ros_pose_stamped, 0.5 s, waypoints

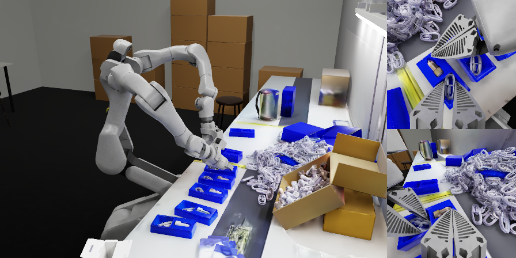R 371 -100 46, 51 61 -61, 77 -64 1, 0. L 287 -53 26, 16 -19 -97, -80 -60 -1, 27. Base. Camera 270 -1696 836, -5 94 -34, 100 5 0
right_pose: {position: {x: 0.3710, y: -0.0996, z: 0.0464}, orientation: {x: -0.811, y: -0.384, z: -0.401, w: 0.185}}
right_gripper: {position: 0.0000}
left_pose: {position: {x: 0.2867, y: -0.0534, z: 0.0257}, orientation: {x: 0.888, y: -0.442, z: 0.115, w: 0.052}}
left_gripper: {position: 0.0270}
base: {forward: 0.0000, left: 0.0000, turn_left: 0.000}

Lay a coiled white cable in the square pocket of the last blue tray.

right_pose: {position: {x: 0.3710, y: -0.0996, z: 0.0464}, orientation: {x: -0.813, y: -0.381, z: -0.399, w: 0.186}}
right_gripper: {position: 0.0002}
left_pose: {position: {x: 0.2868, y: -0.0554, z: 0.0237}, orientation: {x: 0.889, y: -0.440, z: 0.115, w: 0.055}}
left_gripper: {position: 0.0420}
base: {forward: -0.0004, left: -0.0004, turn_left: 0.001}
